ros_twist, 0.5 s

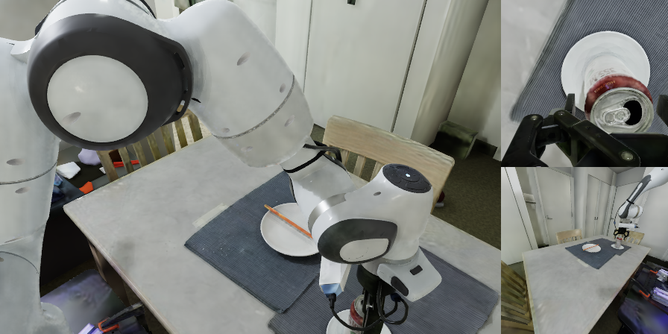R 485 -284 101, 0 0 -100, 86 51 0, 84. Camera 28 -430 783, 56 57 -60, 72 -70 0

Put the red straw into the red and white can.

twist: {linear: {x: 0.005, y: 0.005, z: 0.098}, angular: {x: 0.03, y: 0.01, z: -0.01}}
gripper: {position: 0.084}
